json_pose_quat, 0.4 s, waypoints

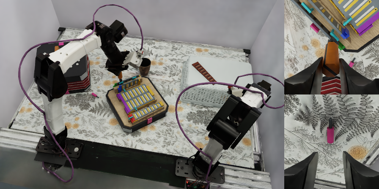R 216 -444 70, 20 7 -98, 31 -95 0, 33. L 328 99 184, 4 -39 -92, -99 10 -8, 20. Camera -328 -114 988, 56 9 -82, 17 -98 1
{"right": {"position": [0.216, -0.444, 0.070], "rotation": [0.016, -0.982, -0.158, -0.104], "gripper": 0.033}, "left": {"position": [0.328, 0.099, 0.184], "rotation": [0.116, 0.653, -0.731, 0.161], "gripper": 0.020}}

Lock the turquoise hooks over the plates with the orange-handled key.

{"right": {"rotation": [0.016, -0.982, -0.159, -0.103], "gripper": 0.034}, "left": {"position": [0.328, 0.095, 0.189], "rotation": [0.129, 0.650, -0.729, 0.172], "gripper": 0.000}}
